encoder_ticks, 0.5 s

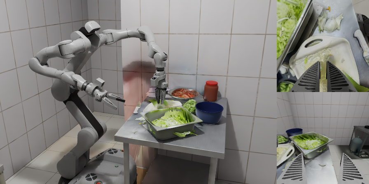R joints -127 3 9 -162 6 -16 5, 341 -268 184, 94 -1 -35, -1 -100 1, 119. L joints -52 25 116 -94 -32 42 -58, 520 60 98, 3 -2 -100, -95 31 -4, 20. Camera 972 -1673 828, -32 88 -34, 94 34 0
603,2078,2151,202,2118,1869,2104,119,1452,2337,3373,974,1689,2530,1389,20

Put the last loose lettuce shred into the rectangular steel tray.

603,2078,2151,202,2118,1869,2104,119,1506,2333,3393,995,1703,2514,1423,21
